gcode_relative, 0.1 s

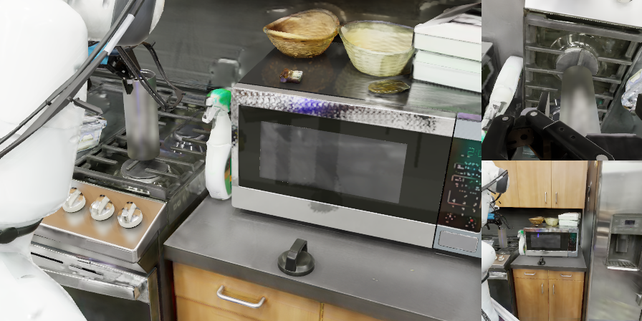R 413 557 315, 28 17 -95, -59 81 -3, 89. Camera -93 -521 780, 54 69 -47, 79 -62 0

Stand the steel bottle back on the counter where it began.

G91 G1 X9.8 Y7.1 Z3.3 A0.2 B0.0 C0.6 S88.7
